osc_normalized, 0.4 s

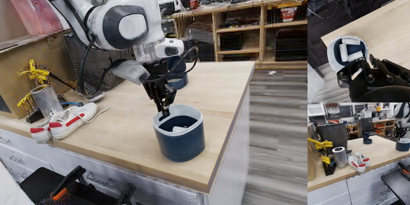R 434 -111 108, 0 1 -100, 41 91 1, 20. Camera -24 -415 431, 72 52 -47, 48 -85 -21

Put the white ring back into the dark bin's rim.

[0.003, -0.004, 0.389, 0.008, 0.009, 0.004, -0.44]
